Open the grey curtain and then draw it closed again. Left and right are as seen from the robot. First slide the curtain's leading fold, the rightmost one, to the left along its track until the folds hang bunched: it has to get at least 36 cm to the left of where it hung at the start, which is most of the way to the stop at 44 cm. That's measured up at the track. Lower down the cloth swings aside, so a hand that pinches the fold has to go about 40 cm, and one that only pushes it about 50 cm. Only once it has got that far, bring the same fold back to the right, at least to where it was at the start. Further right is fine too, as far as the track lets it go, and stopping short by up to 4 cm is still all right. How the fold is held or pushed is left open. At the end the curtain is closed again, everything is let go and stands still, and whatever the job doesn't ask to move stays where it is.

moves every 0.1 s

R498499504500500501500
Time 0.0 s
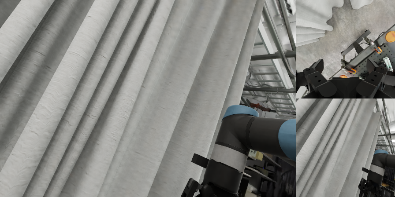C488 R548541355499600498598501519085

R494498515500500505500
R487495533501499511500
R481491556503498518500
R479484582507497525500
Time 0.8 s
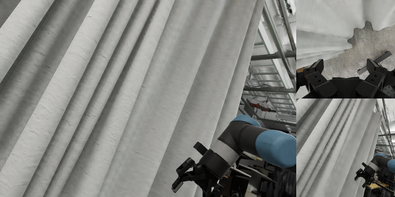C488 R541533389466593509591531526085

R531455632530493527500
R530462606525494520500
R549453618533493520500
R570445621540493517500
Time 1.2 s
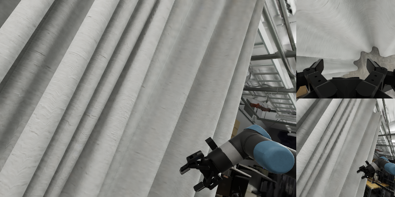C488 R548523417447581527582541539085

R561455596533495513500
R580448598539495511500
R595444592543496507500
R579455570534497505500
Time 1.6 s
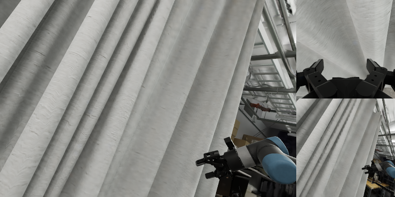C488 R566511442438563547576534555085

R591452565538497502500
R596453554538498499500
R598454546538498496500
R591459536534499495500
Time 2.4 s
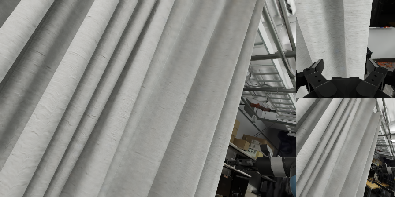C488 R602493461438535570575501566085

R508498502
R504500501
R502501501
hold
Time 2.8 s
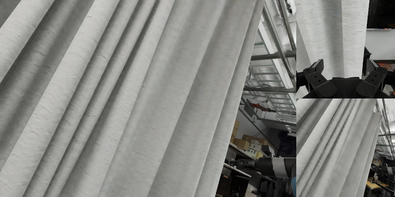C488 R603493461438534570575500566085

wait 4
R495499513
R484498544
R469499574
R463500582
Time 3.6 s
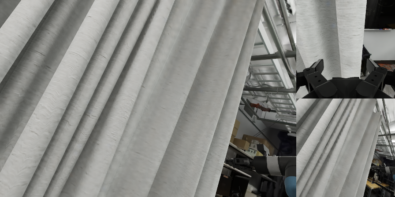C488 R600493470438534570575500566085

R468501567
R477501545
R486501525
R493501512
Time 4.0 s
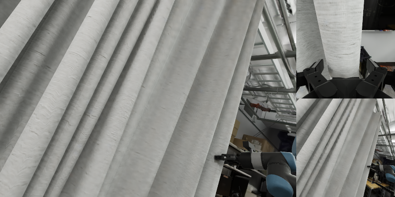C488 R594493483438534570575500566085

R496500505
R498500502
hold
hold
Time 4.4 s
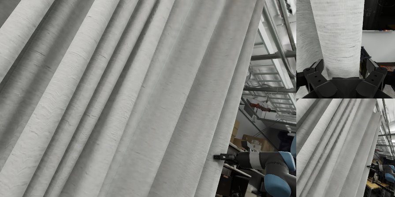C488 R594493484438534570575500566085

hold
hold
hold
R500500499500500500460
R500500499500500500460
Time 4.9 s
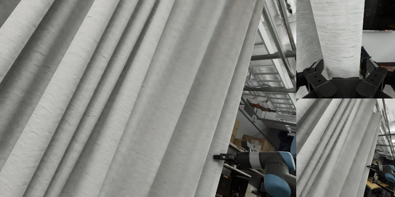C488 R593493484438534570575500566085

R500500499500500500460
hold
R500500499500500500460
R500500500500500500460
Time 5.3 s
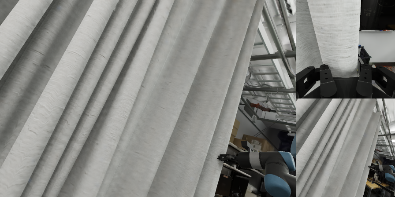C488 R594493484438534570575500566045

R500500500500500500460
R500500500500500500460
R500500500500500500466
R500500500500500500479
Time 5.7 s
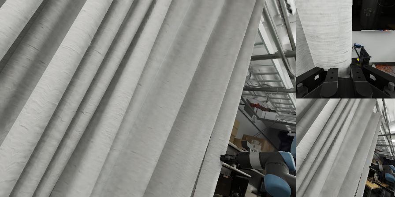C488 R594493484438534570575500566008

R500500500500500500490
R499499500500500500493
R499499500500500500493
R499499500500500500493
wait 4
R495499496
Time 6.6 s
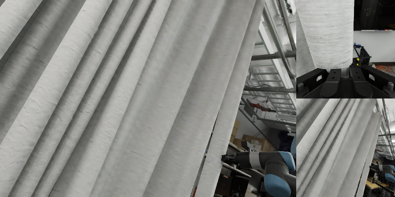C488 R593493484438535570575500566007

R491499492
R487499488
R484499485
R482499484
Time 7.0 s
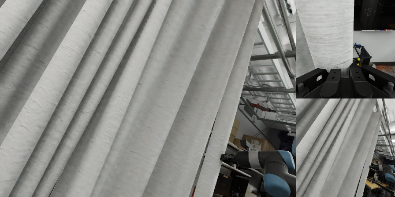C488 R591493482438535570575500566007

R481499483
R481499483
R481499483
R485499486
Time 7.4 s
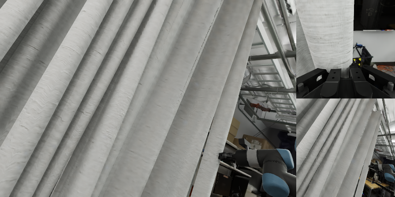C488 R587493478438535570575500566007

R485499486
R484499486
R483499485
R482499484
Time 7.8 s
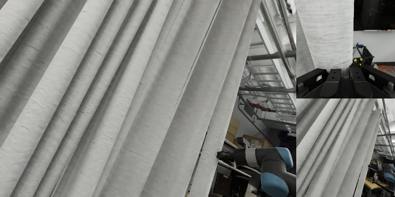C488 R583492475438535570575500566007

R481500483
R481500483
R480500482
R480499482
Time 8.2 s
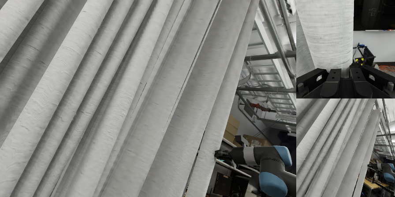C488 R579492471438535570575500566007

R485499486
R485499486
R485499486
R483499485
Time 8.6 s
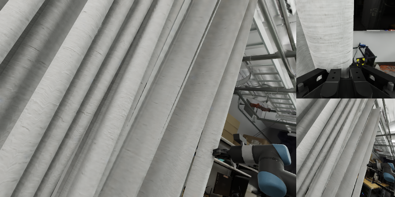C488 R575492467438535570575500566007

R482500484
R481500483
R481500483
R481499482
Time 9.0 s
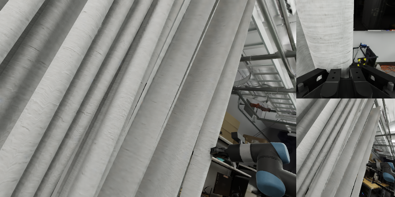C488 R571492464438535570575500566007

R481499482
R485499486
R485499486
R484499486
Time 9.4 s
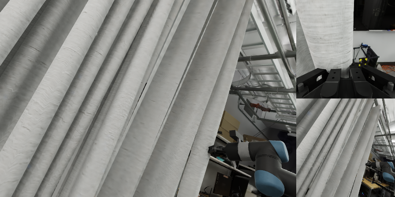C488 R567492460438535570575500566007

R483499485
R482499484
R481500483
R481500483
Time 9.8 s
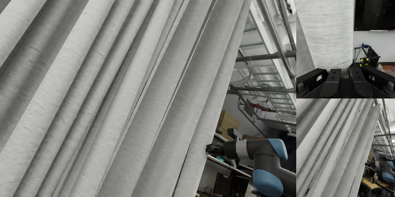C488 R563492456438535570575500566007

R481500483
R481499483
R485499486
R485499486
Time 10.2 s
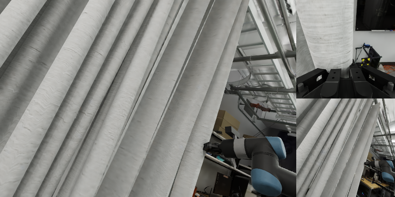C488 R558492453438535570575500566007

R485499486
R483500485
R482500484
R481500483
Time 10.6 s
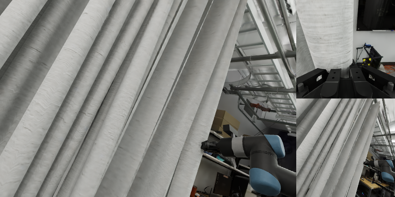C488 R555492450438535570575500566007

R481499483
R481499483
R481499483
R485499486
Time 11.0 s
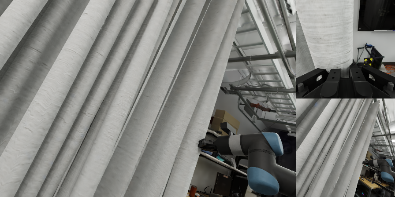C488 R550491446438535570575500566007

R485500486
R485500486
R483500485
R482499484
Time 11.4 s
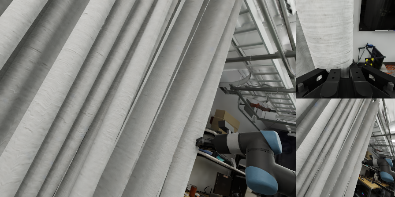C488 R547491442438535570575500566007

R482499483
R481499483
R481499482
R481499482
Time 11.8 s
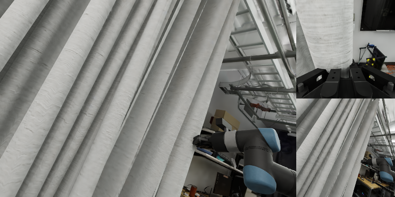C488 R543491439438535570575500566007

R485499486
R485499486
R485499486
R484499485
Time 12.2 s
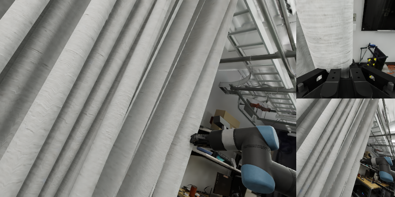C488 R538491435438535570575500566007

R482499484
R482499483
R481499483
R481499483
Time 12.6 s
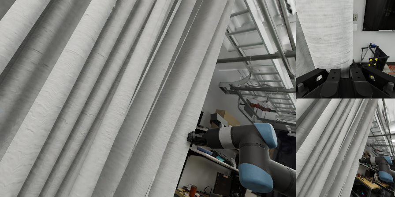C488 R534491431438535570575500566007

R481499483
R485499486
R486499487
R487499488
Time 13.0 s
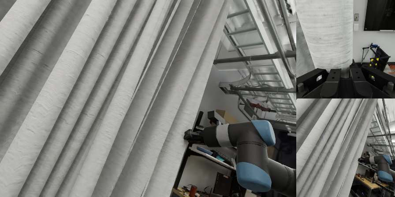C488 R530491428438535570575500566007

R487499488
R488499488
R488499489
R489499490
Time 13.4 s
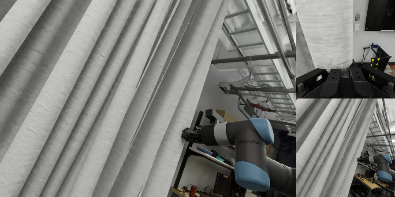C488 R527491425438535570575500566007

R490499491
R491499491
R492499492
R493499493
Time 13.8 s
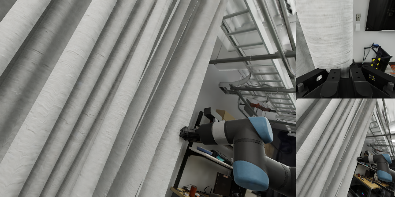C488 R525491423438535570575500566007

R493499493
R494499494
R494499495
R495499495
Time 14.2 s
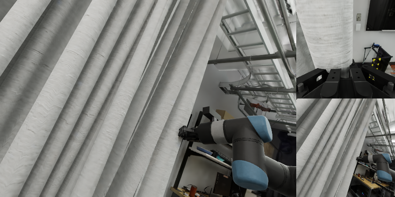C488 R524491422438535570575500566007

R496499496
R496499496
R496499496
R496499496
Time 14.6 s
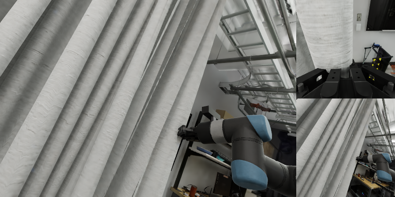C488 R523491421438535570575500566007

R496499496
R497499496
R497499497
R497498497
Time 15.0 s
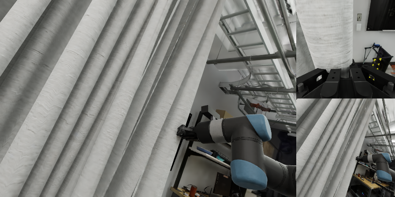C488 R522491420438535570575500566007

R497498497
R497498497
R497498496
R497498497
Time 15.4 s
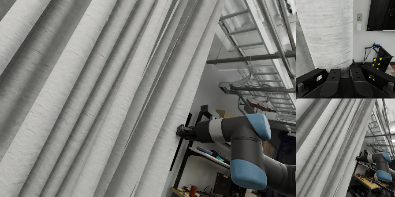C488 R521491420438535570575500566007

R498498498
R499498498
R499498499
hold
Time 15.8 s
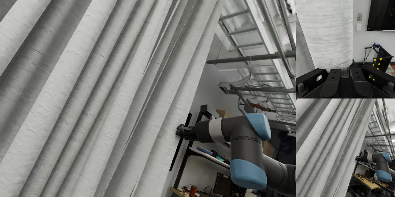C488 R521491419438535570575500566007

hold
hold
hold
hold
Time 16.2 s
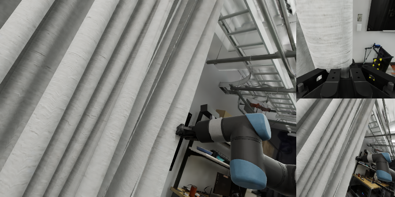C488 R521490419438535570575500566007

hold
R505500504
R509500508
R513500512
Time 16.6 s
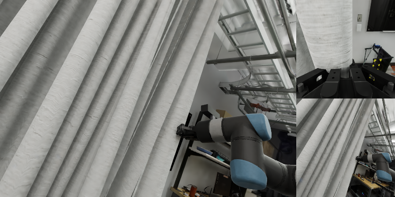C488 R522490420438534570575500566007

R516501514
R518502516
R519502517
R520503518
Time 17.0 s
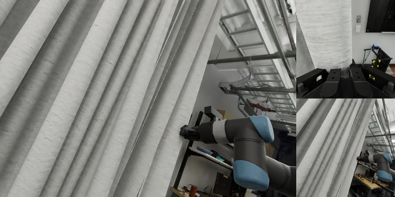C488 R525489423437533570575499567007

R519505518
R519506518
R519507519
R520508520
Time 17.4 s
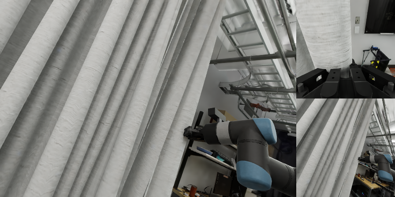C488 R529488426437532571574499567008

R520509520
R521510521
R521512521497501499492
R522513522497501499492
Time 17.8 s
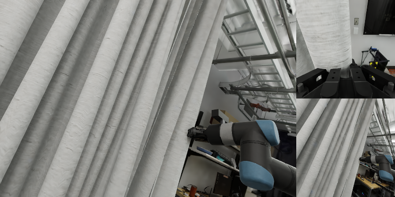C488 R533487429437532571574498567008

R521514521496501499492
R521515522496501499492
R521516522495501500492
R522517522495501500492
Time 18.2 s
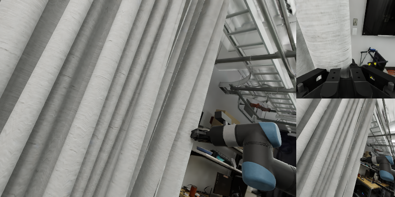C488 R537486433437531571574497567008

R522517523495501500492
R523517523495501499492
R523517523495501499492
R523517523495502499492
